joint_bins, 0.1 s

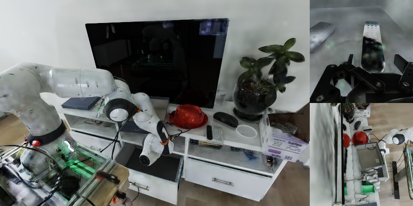R joints -48 98 10 -73 128 128 1, 538 -277 305, 90 0 -44, 1 -100 0, 87. Camera -185 -631 1190, 72 43 -55, 48 -88 -7

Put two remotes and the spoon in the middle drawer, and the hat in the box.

128 128 128 128 128 128 128 255
